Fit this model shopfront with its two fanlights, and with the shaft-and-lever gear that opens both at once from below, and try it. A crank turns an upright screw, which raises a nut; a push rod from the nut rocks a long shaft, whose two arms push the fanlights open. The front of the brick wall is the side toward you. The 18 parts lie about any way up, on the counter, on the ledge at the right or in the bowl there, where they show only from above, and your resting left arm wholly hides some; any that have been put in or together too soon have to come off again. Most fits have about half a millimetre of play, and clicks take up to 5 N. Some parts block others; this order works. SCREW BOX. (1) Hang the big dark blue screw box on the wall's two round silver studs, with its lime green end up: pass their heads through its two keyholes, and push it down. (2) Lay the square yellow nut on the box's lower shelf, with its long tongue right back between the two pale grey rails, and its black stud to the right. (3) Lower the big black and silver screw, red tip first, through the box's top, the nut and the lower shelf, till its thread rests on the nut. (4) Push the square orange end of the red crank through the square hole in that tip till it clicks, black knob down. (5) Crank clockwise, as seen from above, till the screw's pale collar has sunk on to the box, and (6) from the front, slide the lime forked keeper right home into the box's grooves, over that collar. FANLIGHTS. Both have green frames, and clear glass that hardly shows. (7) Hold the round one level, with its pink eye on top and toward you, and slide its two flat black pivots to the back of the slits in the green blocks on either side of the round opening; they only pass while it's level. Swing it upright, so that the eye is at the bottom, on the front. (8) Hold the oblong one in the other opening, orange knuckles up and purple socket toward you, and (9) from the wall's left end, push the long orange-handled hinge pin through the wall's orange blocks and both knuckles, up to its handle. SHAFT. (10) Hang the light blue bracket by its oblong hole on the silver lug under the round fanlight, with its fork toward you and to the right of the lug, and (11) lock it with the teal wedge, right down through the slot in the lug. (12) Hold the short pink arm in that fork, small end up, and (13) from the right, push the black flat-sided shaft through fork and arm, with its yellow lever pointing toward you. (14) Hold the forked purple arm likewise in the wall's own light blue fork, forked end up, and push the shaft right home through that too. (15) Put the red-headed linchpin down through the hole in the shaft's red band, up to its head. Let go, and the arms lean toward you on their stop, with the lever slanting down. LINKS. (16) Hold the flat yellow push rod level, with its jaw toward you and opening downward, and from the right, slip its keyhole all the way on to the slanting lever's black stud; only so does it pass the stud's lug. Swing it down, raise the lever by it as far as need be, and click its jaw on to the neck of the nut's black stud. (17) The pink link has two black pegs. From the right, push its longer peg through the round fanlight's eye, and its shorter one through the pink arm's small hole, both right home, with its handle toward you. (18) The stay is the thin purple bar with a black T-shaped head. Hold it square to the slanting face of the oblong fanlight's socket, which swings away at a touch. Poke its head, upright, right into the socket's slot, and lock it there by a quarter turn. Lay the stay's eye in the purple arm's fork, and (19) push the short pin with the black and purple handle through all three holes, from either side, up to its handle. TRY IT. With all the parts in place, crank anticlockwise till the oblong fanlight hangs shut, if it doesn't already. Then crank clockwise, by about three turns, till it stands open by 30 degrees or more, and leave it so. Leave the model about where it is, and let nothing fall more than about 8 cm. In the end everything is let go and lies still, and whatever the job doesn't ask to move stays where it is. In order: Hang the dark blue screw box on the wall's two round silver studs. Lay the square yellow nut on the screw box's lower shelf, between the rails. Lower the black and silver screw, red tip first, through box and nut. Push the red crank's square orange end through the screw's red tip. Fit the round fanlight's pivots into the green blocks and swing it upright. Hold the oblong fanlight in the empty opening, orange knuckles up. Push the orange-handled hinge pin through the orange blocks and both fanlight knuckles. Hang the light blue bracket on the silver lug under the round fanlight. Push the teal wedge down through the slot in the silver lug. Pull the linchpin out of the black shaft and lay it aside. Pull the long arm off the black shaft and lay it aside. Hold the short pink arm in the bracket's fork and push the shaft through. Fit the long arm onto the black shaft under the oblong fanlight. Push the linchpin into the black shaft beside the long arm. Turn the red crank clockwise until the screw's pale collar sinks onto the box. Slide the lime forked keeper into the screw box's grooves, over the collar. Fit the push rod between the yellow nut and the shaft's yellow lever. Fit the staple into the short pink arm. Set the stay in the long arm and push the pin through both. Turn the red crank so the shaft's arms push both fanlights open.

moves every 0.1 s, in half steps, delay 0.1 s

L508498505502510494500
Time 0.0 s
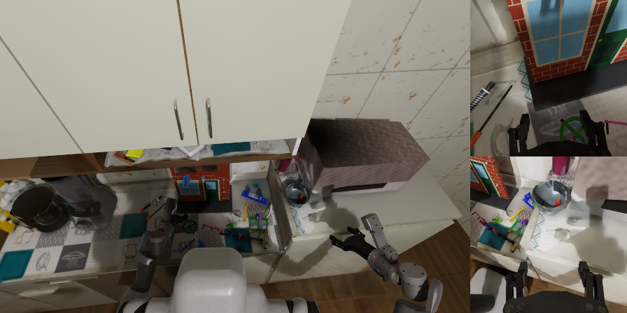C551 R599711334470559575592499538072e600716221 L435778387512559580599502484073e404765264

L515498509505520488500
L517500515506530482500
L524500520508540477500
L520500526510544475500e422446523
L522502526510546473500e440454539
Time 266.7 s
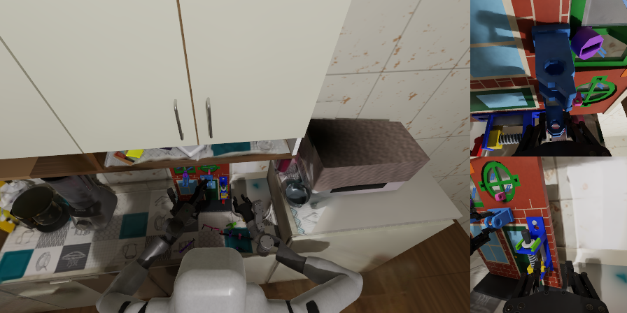C551 R509756396459504591590516540034e603734296 L471746411546500589500400500025e393756287

L498498504
hold
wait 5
L498498502500500502514
L498498500500500502510
L500498498502500500507
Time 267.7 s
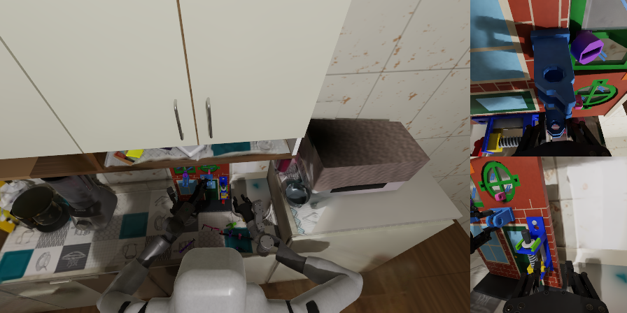C551 R509756396459504591590516540034e603734296 L469745413544500590501400500034e393756288

L511506493
L507506489
L501504486
L494502479e498506476
L488500475e497506470
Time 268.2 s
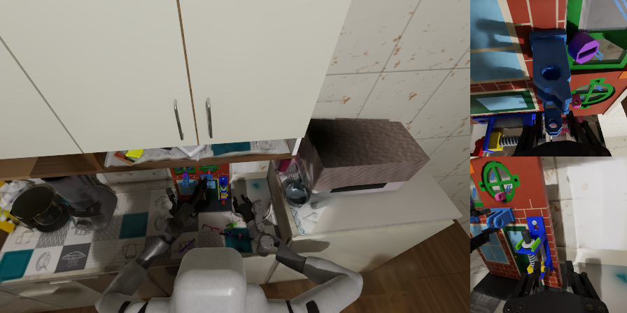C551 R509756396459504591590516540034e603734296 L470745411545500589501400499034e393756286

L488502471
L488502471
L494500481
L499500494
hold
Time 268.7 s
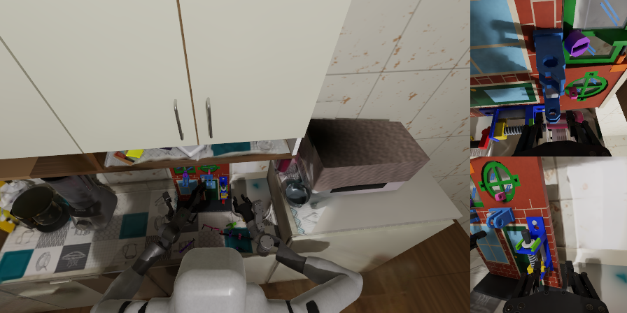C551 R509756396459504591590516540034e603734296 L467745405545500589501400500034e390756281

hold
L494514501497498510500
L488528503492496519500
L480548502489498533500
L474560504486500543500
L468566499482500549500
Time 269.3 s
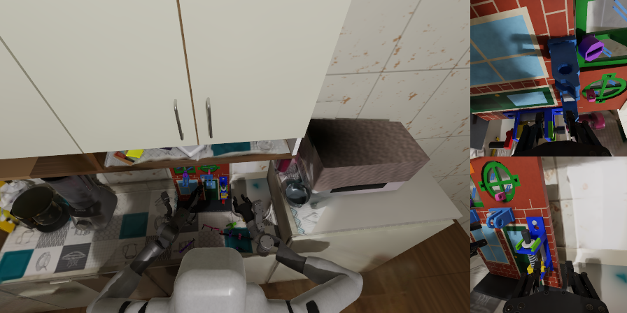C551 R509756396459504591590516540034e603734296 L463755406541517589523403508034e387752283

L464566495482502551500
L463562485482508551500
L460562479480510548500
L456558470478512548500e481474508
L455556464476514548500e483476509
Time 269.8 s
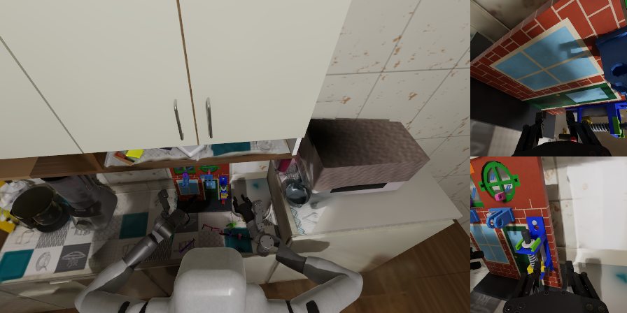C551 R509756396459504591590516540034e603734296 L452774401531552580565427522034e380743287

L450550456476516544500
L446548449476518542500
L445548443472520542500
L447544439470522542500
L447538437473526538500
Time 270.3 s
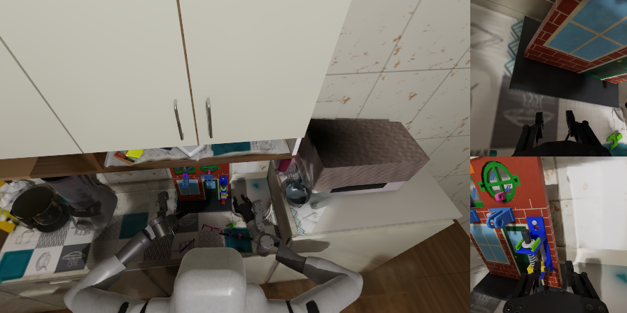C551 R509756396459504591590516540034e603734296 L439786389518577561589460523034e375736288

L447536433471528536500
L451530434469528534500
L459524440469528530500
L471516457472524524500
L483510468476522520500
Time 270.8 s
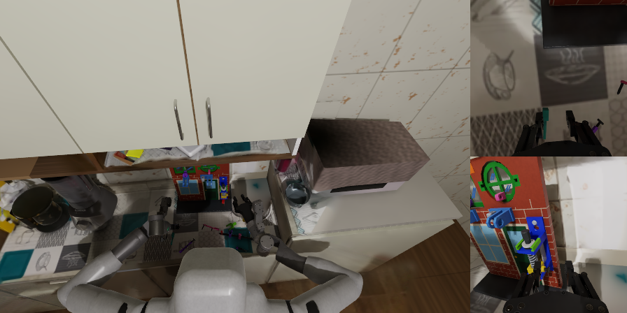C551 R509756396459504591590516540034e603734296 L428795372505594534600493505034e373730291

L495518492487514511500
L499530506e500486518
L502524504e497482510
L494506501
hold
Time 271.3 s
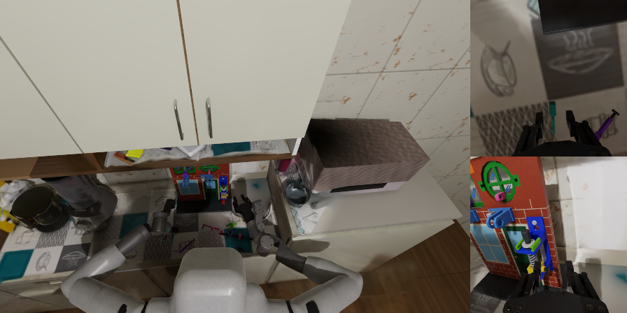C551 R509756396459504591590516540034e603734296 L427799370501597525600500497034e374729295

hold
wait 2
L498514502
L499528506502500500500
L502536504
L504536500502500498500
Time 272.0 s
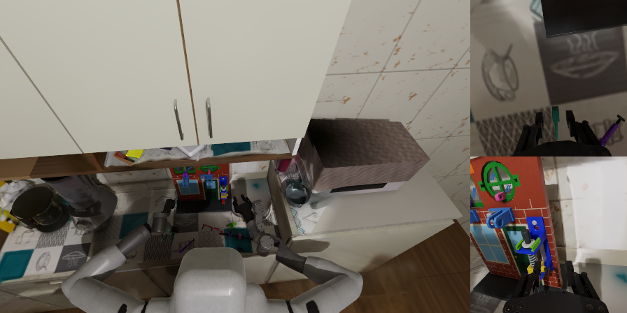C551 R509756396459504591590516540034e603734296 L426803371500596527600501497034e374730295

L502528502502500498486e500498502
L502522498498500500486e501494508
L498510504500500502472
L502506502500500500479
L504502500500502500490
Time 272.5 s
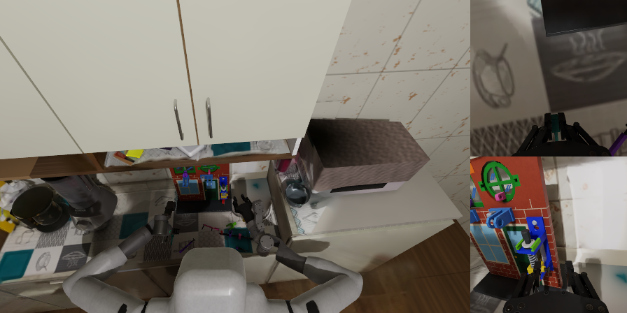C551 R509756396459504591590516540034e603734296 L426807372500596527600500497010e375730296

L502502500500502500490
L502502500500500500490
hold
hold
hold
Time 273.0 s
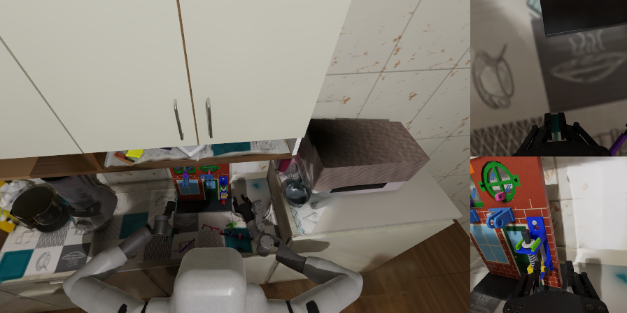C551 R509756396459504591590516540034e603734296 L426807372500596528600501497010e375730296

hold
L502486500
L502470500
L507454509506502501490
L513446515512502501490
L539436535528504498490
L560426555544506498490
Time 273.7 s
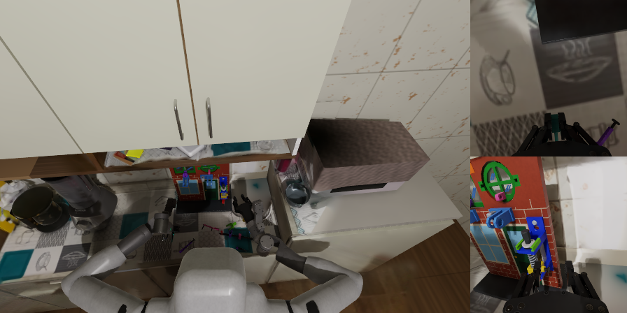C551 R509756396459504591590516540034e603734296 L428798374500594534600501497010e374728296

L574416554549506496490
L578410551549504496490e511506517
L572402550551502494490e514510519
L568398548551500494490
L563396541551498494490
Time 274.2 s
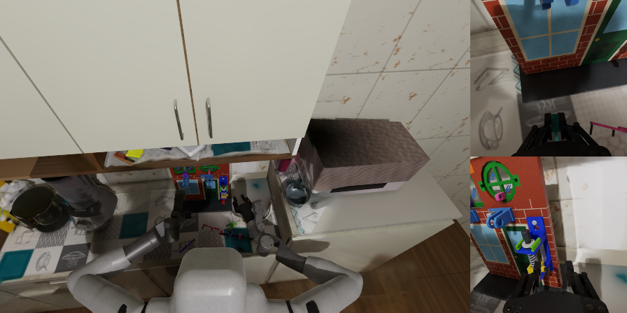C551 R509756396459504591590516540034e603734296 L444775390503569572600501496010e377731299

L561394535551498494490
L556396531551498494490
L554396531550498496490
L548402530550496498490
L542404530550494498490e553546518
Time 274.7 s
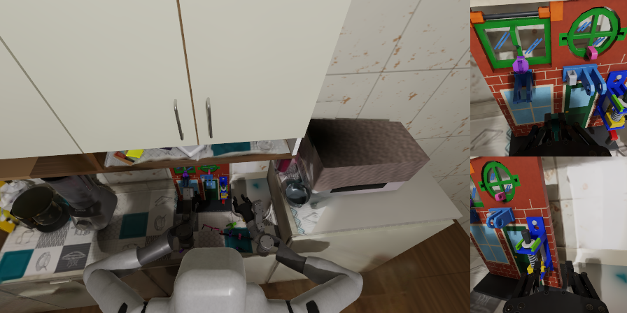C551 R509756396459504591590516540034e603734296 L458746400501526596600498499010e385737305

L534418529548494500490e553548513
L530434531546494500490
L520456530540494503490
L514470527534494507490e538528505
L506484527522496506490e532530497
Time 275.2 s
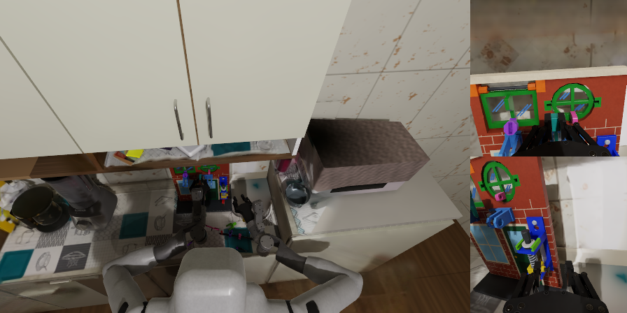C551 R509756396459504591590516540034e603734296 L465726408496482598600499504010e396745310

L500502526510496501490
L496500528
L497500530
L496496518e510510497
L498496506e507510493
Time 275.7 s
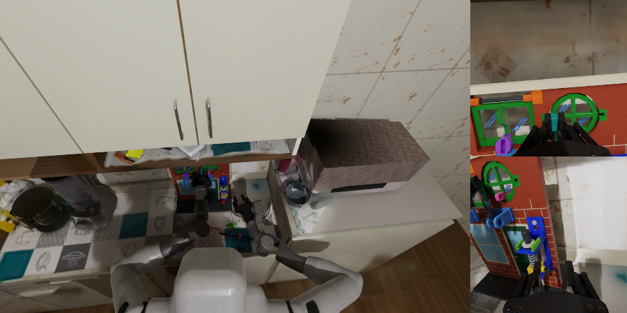C551 R509756396459504591590516540034e603734296 L466725415495474596600501506010e401749310

hold
hold
hold
L498508500502500500490
L500518498504502500490
L502518498
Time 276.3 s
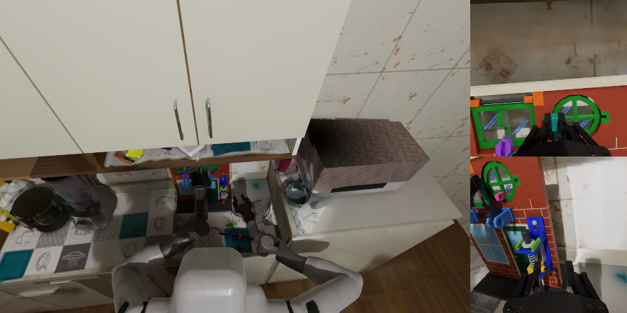C551 R509756396459504591590516540034e603734296 L465727415495473596600500505010e401750309

L498510500
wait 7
L502500500
L504502500
hold
hold
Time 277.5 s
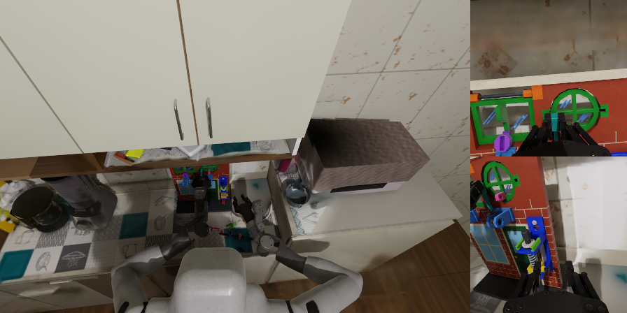C551 R509756396459504591590516540034e603734296 L465728415495473596600501505010e401750309

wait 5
L500502500
L498506500
L498508500
L500510500
L498510500e507516487
L498510500e509518485
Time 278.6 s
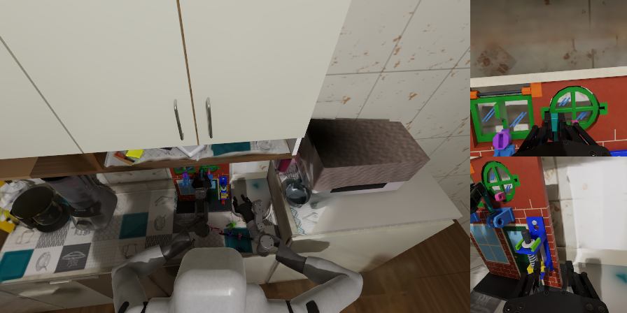C551 R509756396459504591590516540034e603734296 L466729415495472596600501505010e402751308

L498512500
L498508500
hold
hold
hold
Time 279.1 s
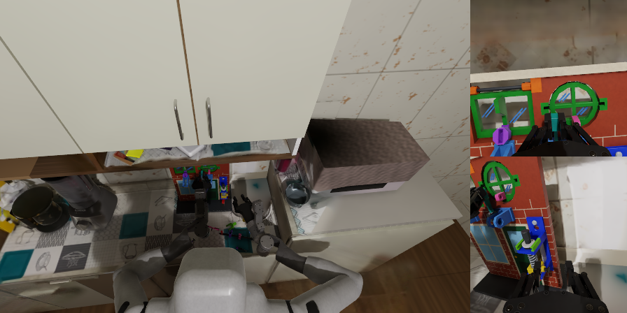C551 R509756396459504591590516540034e603734296 L465731415495473596600500505010e403753306

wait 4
L500508500
L500516500498500502490
L500520500
L498520500
L498518500e509512489
L498518500e509514487
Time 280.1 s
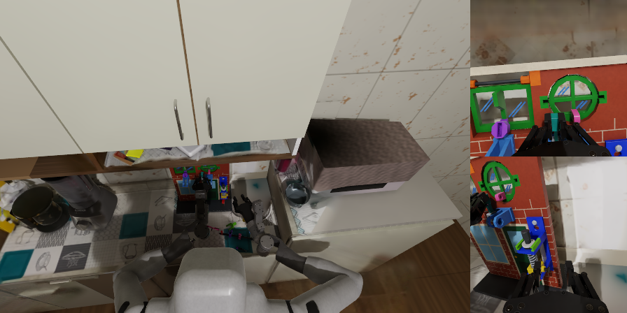C551 R509756396459504591590516540034e603734296 L466734415496473596600502505010e403754305

L498518500
L498520500
L498522500
L498522500
L498520500
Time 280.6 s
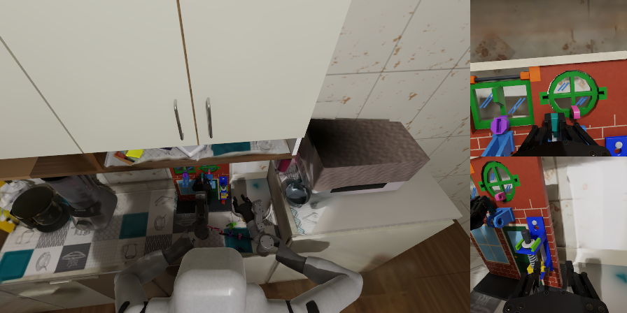C551 R509756396459504591590516540034e603734296 L466735415496472596600501505010e404755304

L498518500
L498516500
L498516500
L498516500
L498514500
L498514498
L498514498
L498514500
L498512500
L498512498
L500512498
L498512500
L498512500
L498512498
L498512498
L498506500
L498500500500500500490
L498500498500500500514
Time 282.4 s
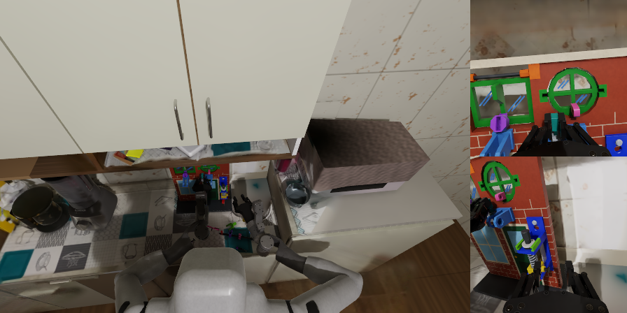C551 R509756396459504591590516540034e603734296 L466736415496472596600501505010e404755304

L498502498500500500510
L500500498500500500507
L502496496
L503498492
L503500486
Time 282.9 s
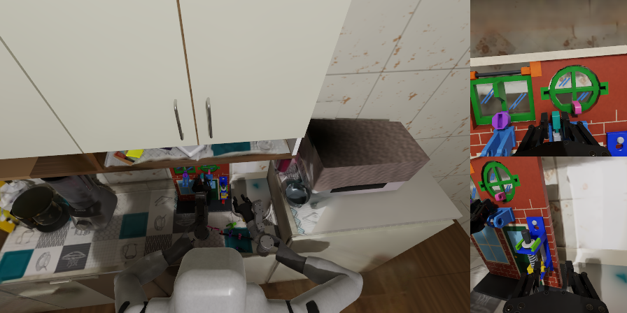C551 R509756396459504591590516540034e603734296 L465737414495473596600501505020e404756303

L502502478
L502504472e500514476
L505504470e500516472
L505506470
L504500482
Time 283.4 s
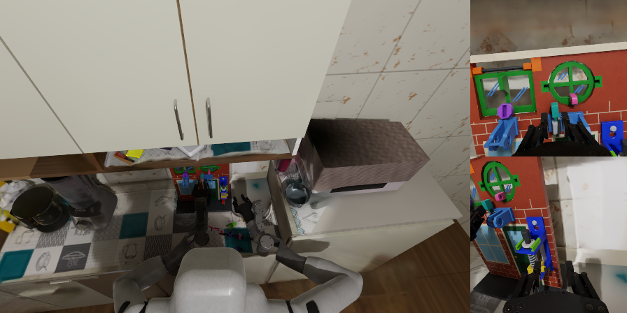C551 R509756396459504591590516540034e603734296 L465739408495473596600501505020e403757299

L502498494
L500496498
L500496498
L500496500
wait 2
L497502490496508502509
L494508479492518505509
L487520465483528511506
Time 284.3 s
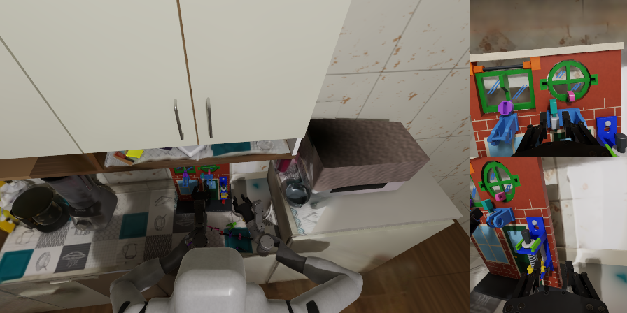C551 R509756396459504591590516540034e603734296 L465739405502476597600503498027e396754295

L482528452479536514500
L485532441477542516500
L491540435476544518500
L504554428476542520500
L512570425474540520500
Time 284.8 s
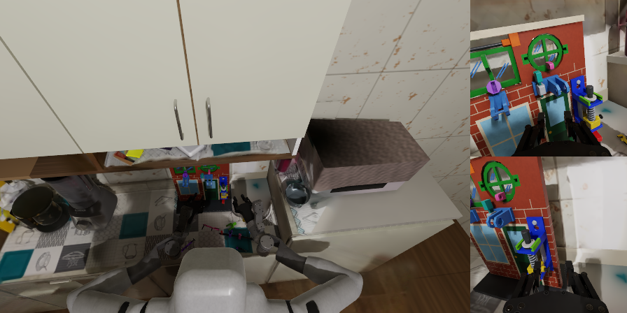C551 R509756396459504591590516540034e603734296 L464749392537497593592511463028e376738285

L526588424472536518500
L532598426475532516500
L540606429473530514500
L537610437473526514500
L539612447473524514500e516532501
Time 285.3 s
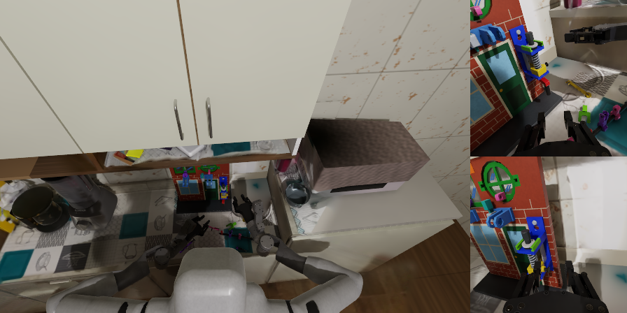C551 R509756396459504591590516540034e603734296 L473775371564528572572511432028e370729281

L542612455469524513500e523544508
L538594475469520511500
L533576493473518512500
L529546510485510507500
L526524522
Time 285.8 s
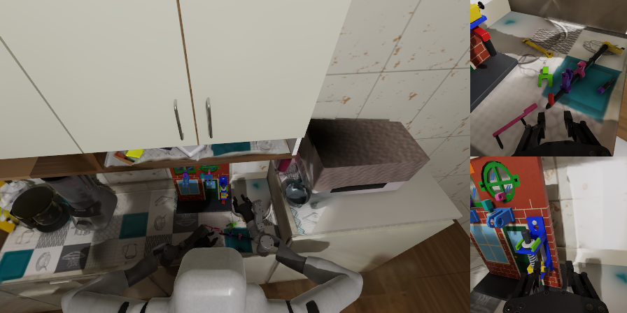C551 R509756396459504591590516540034e603734296 L483797365570550551559500419028e375737284

L517510513
L506504504
hold
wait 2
L507504507496500504500
L513508513494500505500
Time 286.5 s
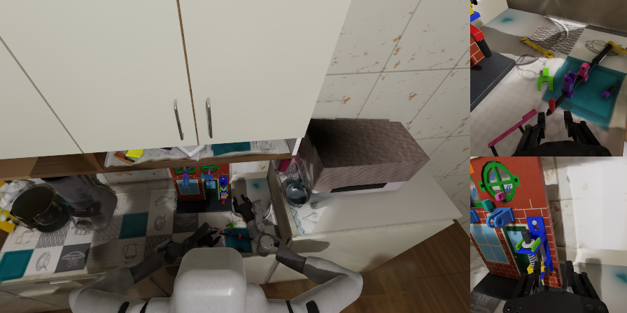C551 R509756396459504591590516540034e603734296 L485799367570551550558499419028e378741287

L522510520
L526516520
L521516514500500500491
L511510509500500500491
L505506506500500500475
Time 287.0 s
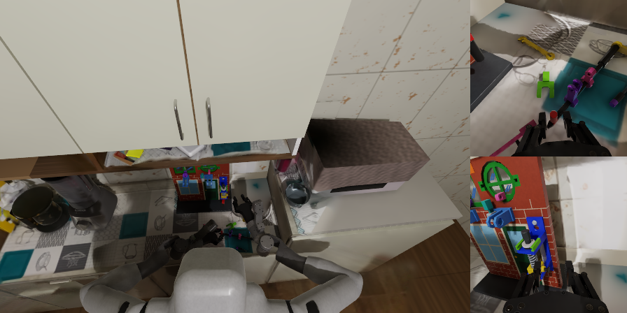C551 R509756396459504591590516540034e603734296 L490802371569553549559499419021e383745291

L504502504500500500480
L502500502500500500491
L502500500500500500492
L502500500500500500492
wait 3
L500496500
L500492500
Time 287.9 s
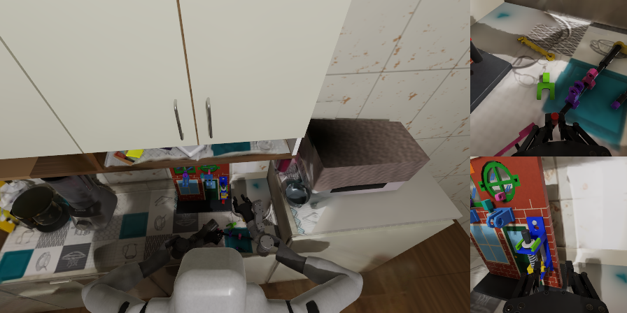C551 R509756396459504591590516540034e603734296 L491803371569553549558499419009e383745292

L500488500
L498486502
L498482502
L498480502
L500476502
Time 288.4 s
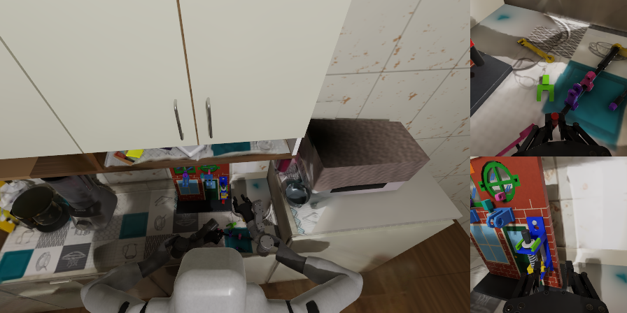C551 R509756396459504591590516540034e603734296 L491800371569553549558499419009e383745292

L502474504
L502482504
L500492502
hold
hold
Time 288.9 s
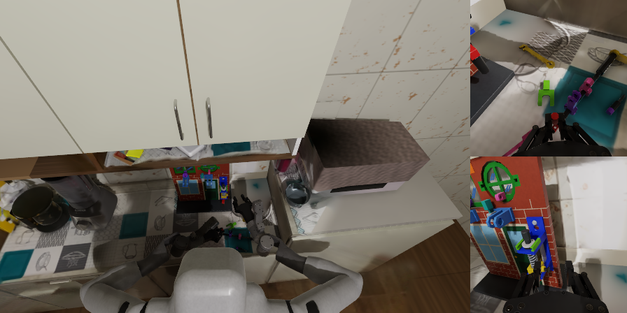C551 R509756396459504591590516540034e603734296 L491797372569553549558499419009e382743293

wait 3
L486490501499502506492
L474480500501504512492
L459476505504508528492
L450482504504514543492
L441486511506518549492
L435496515504520550492
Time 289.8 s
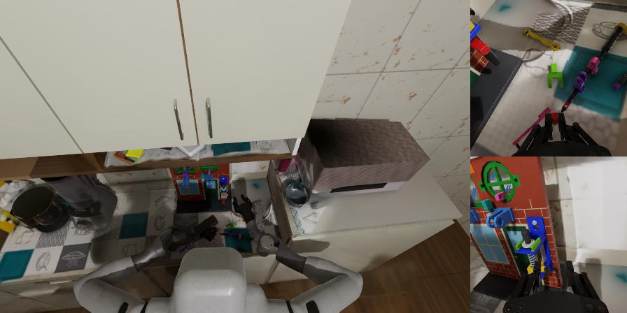C551 R509756396459504591590516540034e603734296 L479794372555571544548516414009e379736297

L430502518502520550492
L428506522502522550492
L428508524500522552492
L430508522498520552492
L436504523496522550492
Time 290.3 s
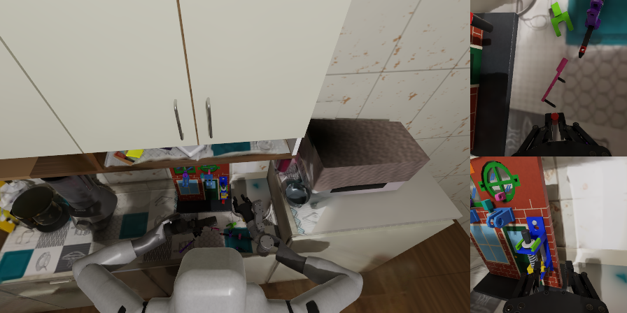C551 R509756396459504591590516540034e603734296 L460797375524591535518531407009e381723310

L434504523494522552492
L436502523492520551492
L440504521488518551492
L444504519485518553492
L448506520485516553492
